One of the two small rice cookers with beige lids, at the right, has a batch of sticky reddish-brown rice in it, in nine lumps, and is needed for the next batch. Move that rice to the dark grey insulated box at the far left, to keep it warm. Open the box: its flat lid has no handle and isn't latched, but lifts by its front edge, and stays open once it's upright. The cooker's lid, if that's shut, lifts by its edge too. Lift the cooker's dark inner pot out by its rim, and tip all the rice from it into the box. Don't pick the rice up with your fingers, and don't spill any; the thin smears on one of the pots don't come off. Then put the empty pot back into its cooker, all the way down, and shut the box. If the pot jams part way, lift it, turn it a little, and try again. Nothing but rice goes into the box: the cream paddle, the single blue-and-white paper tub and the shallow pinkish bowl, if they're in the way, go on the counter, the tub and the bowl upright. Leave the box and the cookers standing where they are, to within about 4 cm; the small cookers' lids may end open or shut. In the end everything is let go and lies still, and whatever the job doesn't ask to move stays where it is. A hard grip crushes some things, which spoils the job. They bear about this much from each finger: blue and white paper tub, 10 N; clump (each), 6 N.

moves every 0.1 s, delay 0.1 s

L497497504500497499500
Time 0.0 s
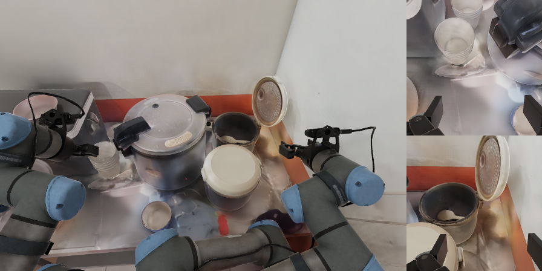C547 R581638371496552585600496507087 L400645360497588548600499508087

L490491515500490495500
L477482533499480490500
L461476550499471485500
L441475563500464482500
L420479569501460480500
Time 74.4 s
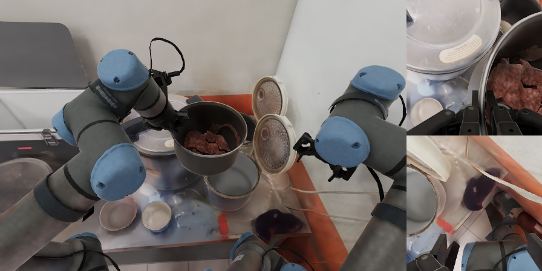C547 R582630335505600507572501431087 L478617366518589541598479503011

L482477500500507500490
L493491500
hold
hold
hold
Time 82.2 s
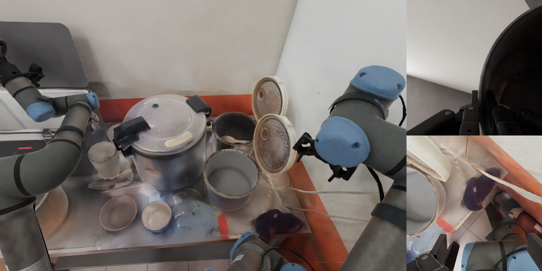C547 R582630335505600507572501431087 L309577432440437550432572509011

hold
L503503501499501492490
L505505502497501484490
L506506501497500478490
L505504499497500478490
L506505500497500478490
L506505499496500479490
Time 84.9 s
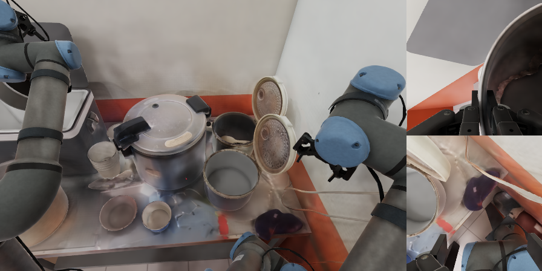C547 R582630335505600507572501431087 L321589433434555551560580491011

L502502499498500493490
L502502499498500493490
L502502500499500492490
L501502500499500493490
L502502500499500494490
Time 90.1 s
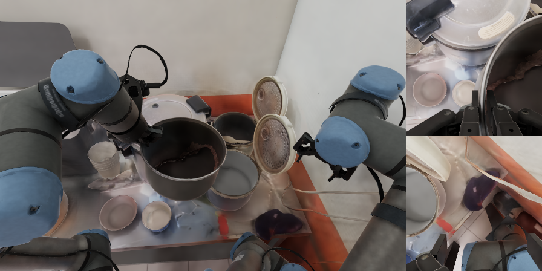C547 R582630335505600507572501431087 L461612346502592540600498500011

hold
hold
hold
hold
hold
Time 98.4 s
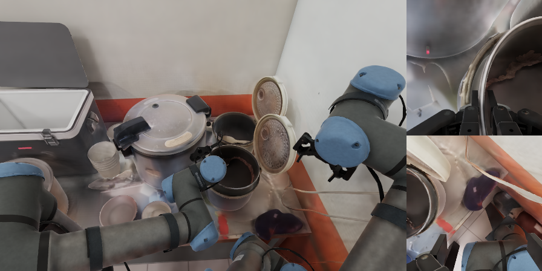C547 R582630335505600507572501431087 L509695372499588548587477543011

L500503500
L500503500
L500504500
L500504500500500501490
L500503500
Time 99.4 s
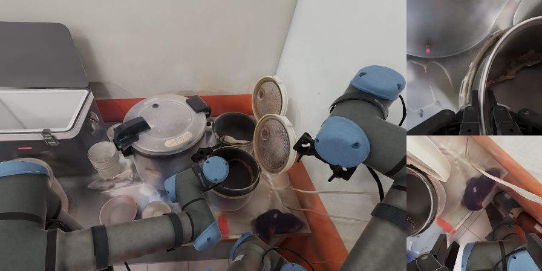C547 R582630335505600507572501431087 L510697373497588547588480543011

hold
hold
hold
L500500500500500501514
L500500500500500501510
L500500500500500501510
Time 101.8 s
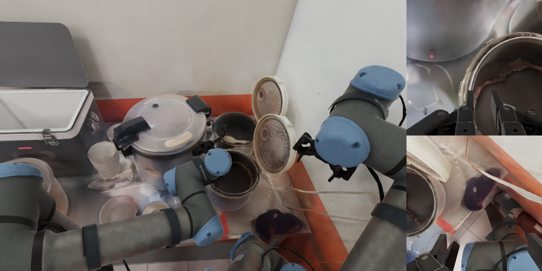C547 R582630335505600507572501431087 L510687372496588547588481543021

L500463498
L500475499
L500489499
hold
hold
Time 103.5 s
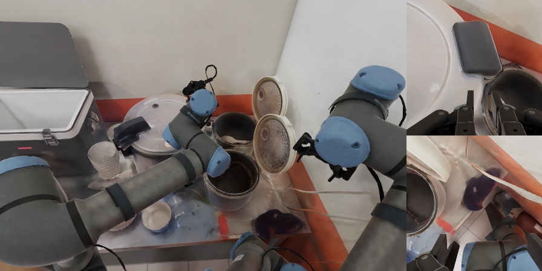C547 R582630335505600507572501431087 L499646428498569572591471530021

L422446599519496511500
L409446593518493513500
L397448585518491515500
L387450573516489517500
L379454561515488518500
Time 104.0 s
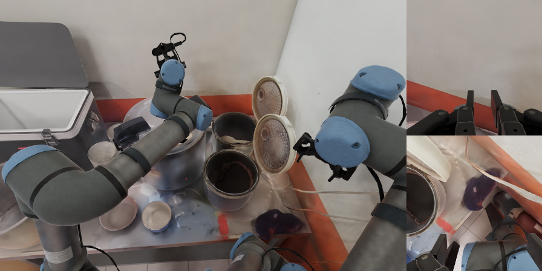C547 R582630335505600507572501431087 L458621470479543588593481532021

L375458549513486518500
L375463536511485518500
L378468524508484517500
L384473513507484516500
L392478505505485515500
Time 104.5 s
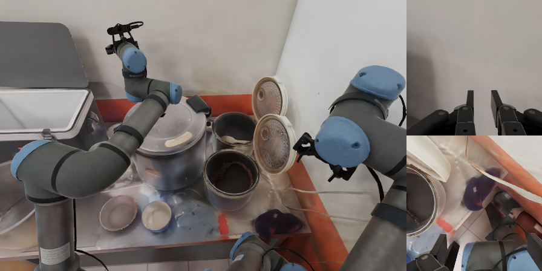C547 R582630335505600507572501431087 L401602486450517585586500551021

L404483498504486513500
L418487494502487511500
L434491492502489508500
L451494492501492506500
L470497495501495504500
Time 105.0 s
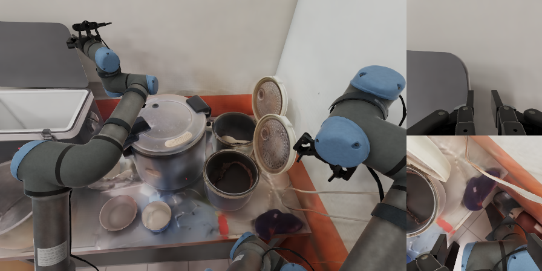C547 R582630335505600507572501431087 L362595484432502573573512568021

L488500498
L497501500
hold
hold
hold
L500501500500500500540
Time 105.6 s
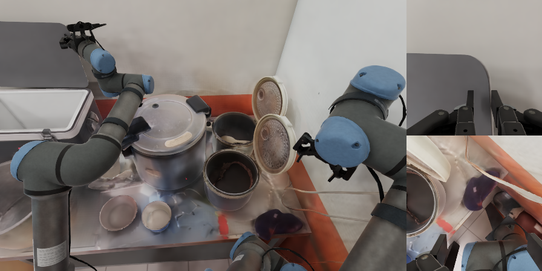C547 R582630335505600507572501431087 L357595482429500571570513570021

L500500500500500500540
L500500500500500500540
L500500500500500500532
L500500500500500500520
L500500500500500500508
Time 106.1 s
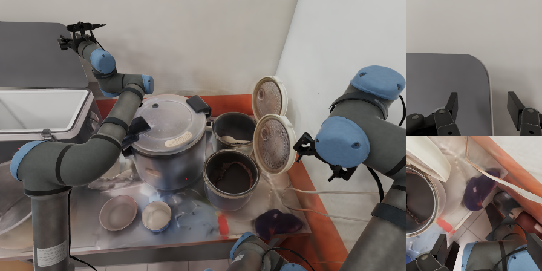C547 R582630335505600507572501431087 L357595482429500571570513570061

hold
hold
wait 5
L495500504500500499487
L491499508501501498487
L488500511502500498487
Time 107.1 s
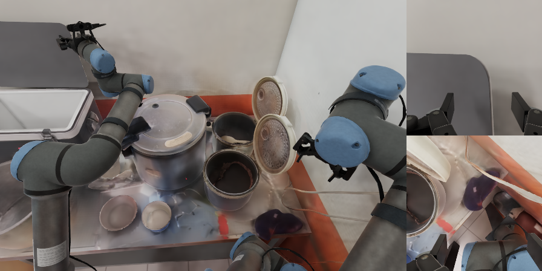C547 R582630335505600507572501431087 L357595483429500571570513570065

L488500512502500498500
L488501512
L490500509501500498500
L495500499504500496500
L499499490507500493500
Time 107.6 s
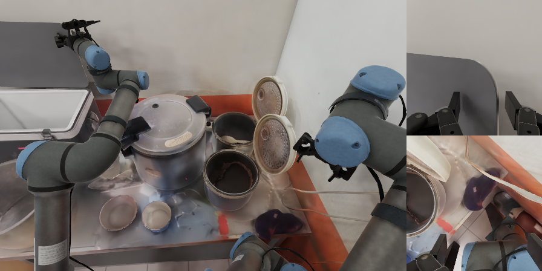C547 R582630335505600507572501431087 L351594487429500571570509570052

L500498484508500491500
L500495484508500492500
L500495484508500492500
L500496483508500493500
L500496482508500492500
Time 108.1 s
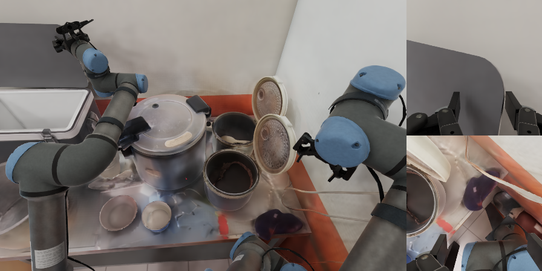C547 R582630335505600507572501431087 L351594482429500571571494570052

L500496482508500492500
L500497483507500492500
L500498483507500492500
L500499483507500492500
L500498482508500492500
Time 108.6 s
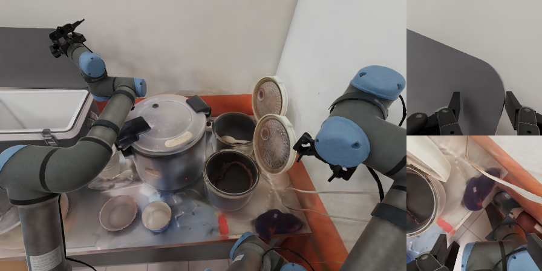C547 R582630335505600507572501431087 L351594474429501571569475568052

L501498486506500495500
L501499486506500495500
L500500486505500494500
L500500483507500492500
L500500483507500493500
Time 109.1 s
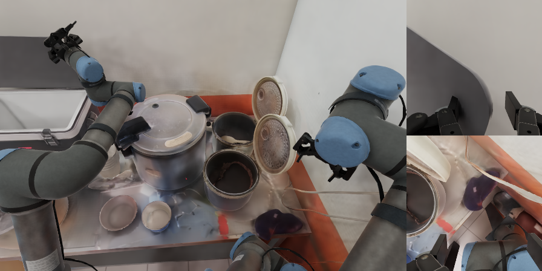C547 R582630335505600507572501431087 L351594468429500571566463566052

L501500485506500494500
L500500485505500494500
L500501485506500493500
L500502483506500493500
L500502483506500493500
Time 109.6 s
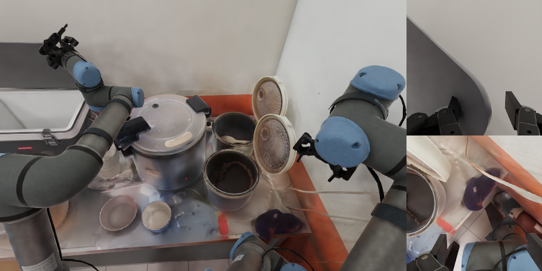C547 R582630335505600507572501431087 L351595461429501571561449561052

L500501484505500493500
L500502485506500493500
L500503485505500493500
L500504484505500493500
L500504484505500493500
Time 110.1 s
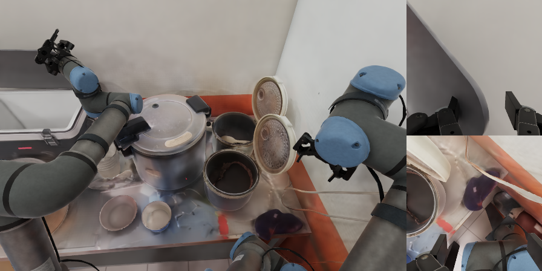C547 R582630335505600507572501431087 L351597454430502571555438556052

L500504484506499493500
L501502489504499495500
L501503489503500495500
L500504488503500494500
L500506484505500493500
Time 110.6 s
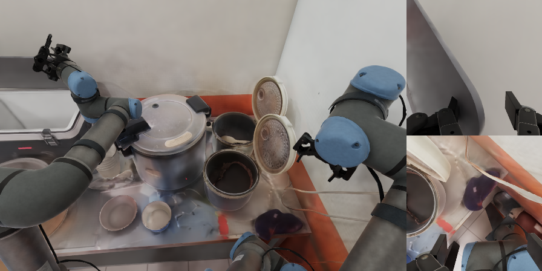C547 R582630335505600507572501431087 L351600448429504571548430552052

L499505484505500493500
L500505484505500493500
L500503488504500494500
L500504489503499495500
L500506488503499495500
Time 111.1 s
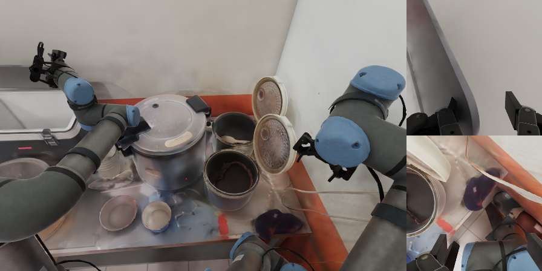C547 R582630335505600507572501431087 L351603442430506571540422547052

L500508486503499494500
L500508486504500493500
L500507486504500493500
L500507486504500493500
L500505490502500496500
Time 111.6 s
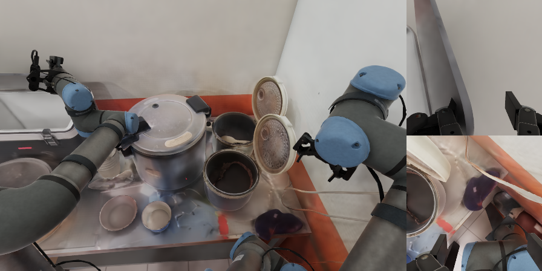C547 R582630335505600507572501431087 L351607436430510570532416543052

L500506490502500496500
L500507490502499495500
L500509487503499494500
L500509488503499494500
L501510487503500494500
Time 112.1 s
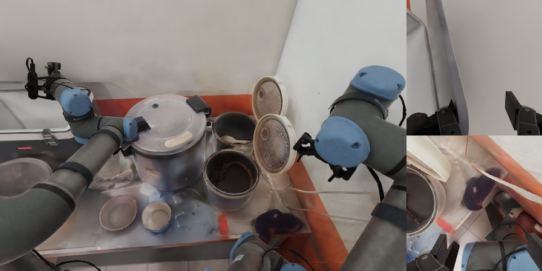C547 R582630335505600507572501431087 L351611432430513570526413541052

L501509488503499494500
L501509488503499494500
L500505492502499496500
L500507492502500496500
L500509492502500496500
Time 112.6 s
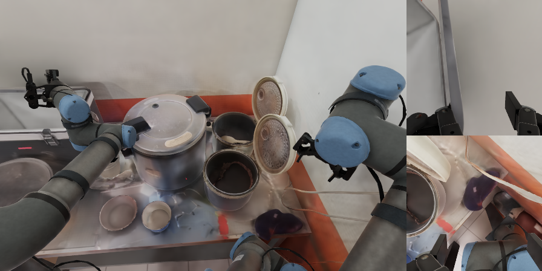C547 R582630335505600507572501431087 L351616427430516570517409538052

L500512490502499495500
L500512490502499495500
L500512490502499495500
L500512490502500494500
L500511490502499494500
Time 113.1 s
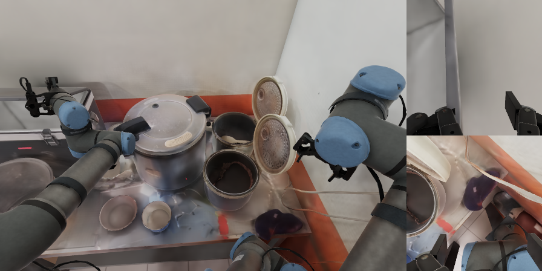C547 R582630335505600507572501431087 L351622423430519569510407536052

L500510491502499495500
L500511492502499496500
L500511492502499495500
L500512492502499495500
L500513492501499495500
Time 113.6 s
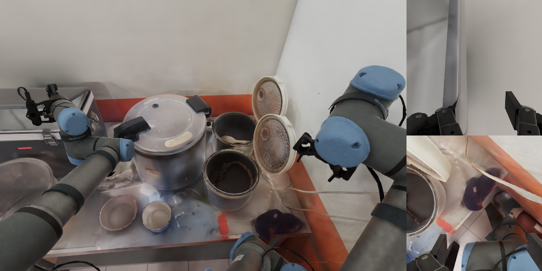C547 R582630335505600507572501431087 L351628419431523569502406533052

L500513492501499495500
L500513492502499495500
L500512492502499495500
L500512492502499495500
L500512493502499495500
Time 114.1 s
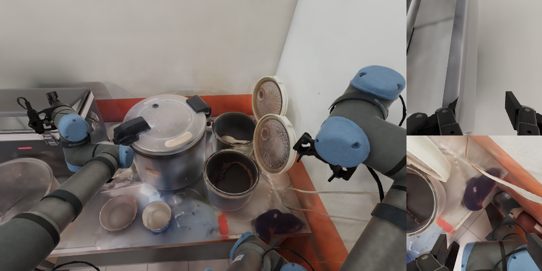C547 R582630335505600507572501431087 L351634416432526568495405532052

L500513494502499495500
L500514494502499496500
L500514494502498495500
L500514494502498495500
L500514495501498495500
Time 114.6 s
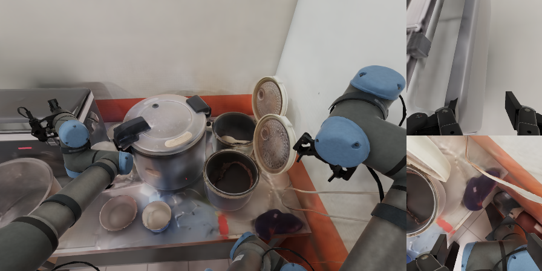C547 R582630335505600507572501431087 L351641413433530568488405529052

L501514495501499496500
L501509496501499497500
L501509496502499497500
L500510496502499496500
L500510497502499497500
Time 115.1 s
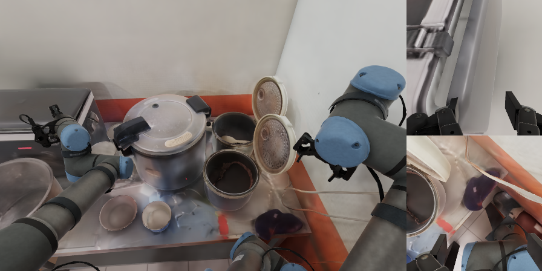C547 R582630335505600507572501431087 L352647411433533567481406527052

L503508495501499497500
L507506491
L508505490
L508502490
L509499489
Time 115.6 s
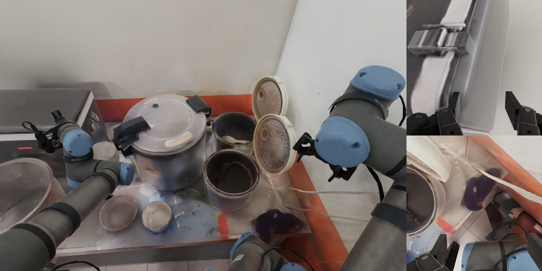C547 R582630335505600507572501431087 L354651408434535566477406526052

L511498487501500499500
L508498490
L509494490
L511489488
L513481485500500500535
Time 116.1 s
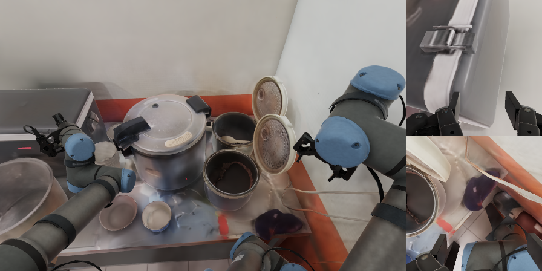C547 R582630335505600507572501431087 L357651404434535567476406525052

L512478486500500500535
L512474487501500500534
L513473487501500500522
L513473486501500500511
L512473486
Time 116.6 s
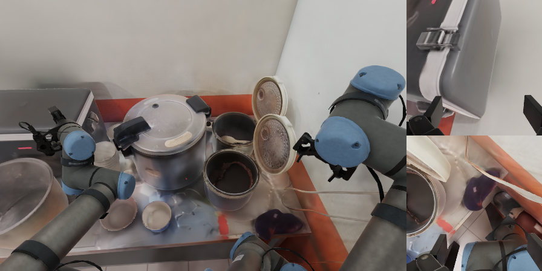C547 R582630335505600507572501431087 L364640397434534567477406525087

L508482491
L503491496
hold
hold
hold
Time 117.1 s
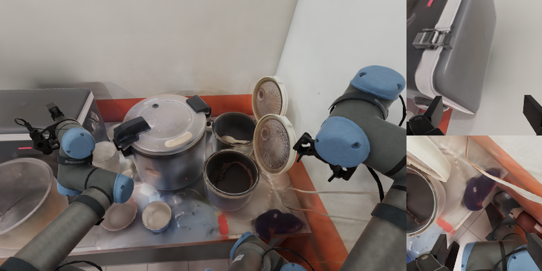C547 R582630335505600507572501431087 L367635395434534567477406525087

hold
hold
hold
hold
hold
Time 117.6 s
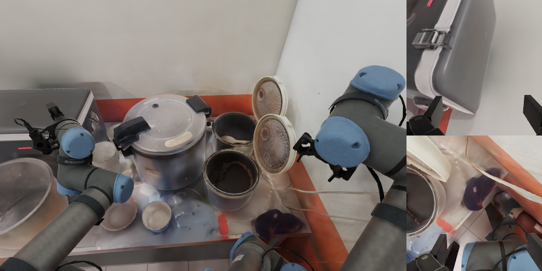C547 R582630335505600507572501431087 L367634395434534567477406525087

hold
hold
hold
hold
hold
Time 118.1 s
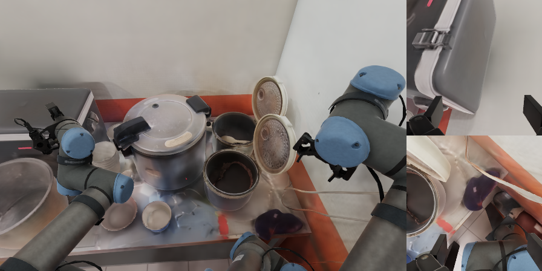C547 R582630335505600507572501431087 L367634395434534567477406525087

done
